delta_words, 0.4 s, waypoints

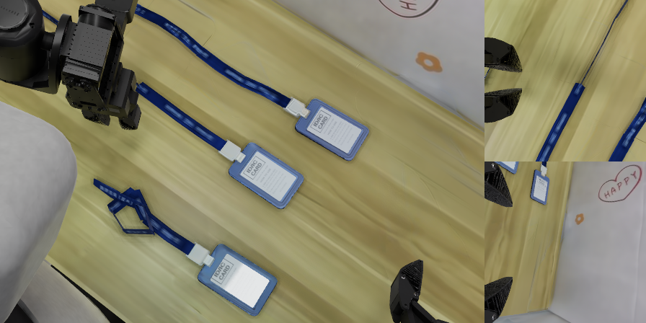R 260 731 89, 29 61 74, 93 0 -37, 92. L -197 878 340, -7 100 4, 98 7 -19, 22. Camera 946, 0 95 30, 100 0 0

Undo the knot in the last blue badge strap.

L right 15 down 4 near 83 tipnear 2 cw 27 tipleft 1 open 1
